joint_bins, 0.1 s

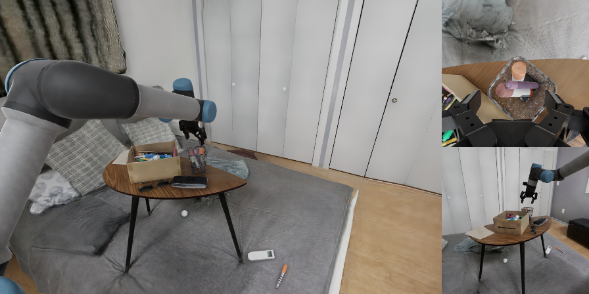R joints -200 -50 69 -127 -85 11, 816 -126 160, 31 -2 -95, -48 -87 -14, 85. Camera -145 -395 572, 90 14 -41, 14 -99 -2

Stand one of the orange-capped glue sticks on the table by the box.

127 130 125 132 130 129 135
